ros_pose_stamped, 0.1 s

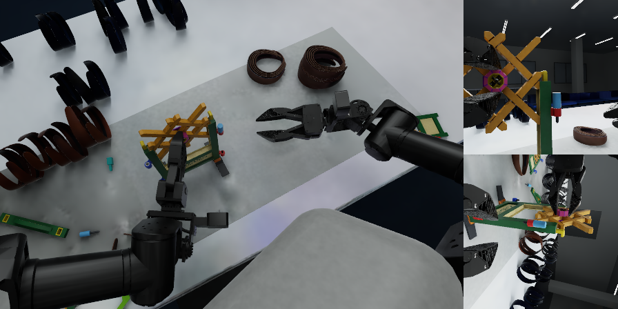R 456 -211 189, 43 89 -18, 90 -41 14, 32. L 480 2 263, 87 -50 1, 3 2 -100, 32. Camera 165 21 872, 34 -17 -93, -44 -90 0
right_pose: {position: {x: 0.4557, y: -0.2114, z: 0.1886}, orientation: {x: -0.621, y: -0.451, z: -0.566, w: 0.302}}
right_gripper: {position: 0.0324}
left_pose: {position: {x: 0.4801, y: 0.0025, z: 0.2633}, orientation: {x: -0.342, y: 0.614, z: -0.611, w: 0.365}}
left_gripper: {position: 0.0316}

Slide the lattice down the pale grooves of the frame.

right_pose: {position: {x: 0.4556, y: -0.2112, z: 0.1884}, orientation: {x: -0.620, y: -0.452, z: -0.566, w: 0.301}}
right_gripper: {position: 0.0322}
left_pose: {position: {x: 0.4802, y: 0.0027, z: 0.2412}, orientation: {x: -0.340, y: 0.616, z: -0.608, w: 0.367}}
left_gripper: {position: 0.0000}
